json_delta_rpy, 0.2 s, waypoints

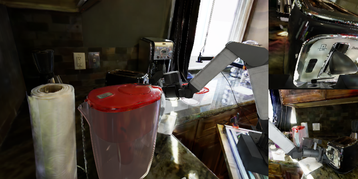R 523 -110 50, 90 -28 -33, -21 -95 21, 28. Camera 343 607 401, 31 -88 -37, -93 -35 4

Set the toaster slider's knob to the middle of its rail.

{"arm": {"position": {"x": 5.1, "y": 0.8, "z": 2.1}, "rotation": {"roll": -0.3, "pitch": -0.5, "yaw": 0.3}, "grip": 0.37}}
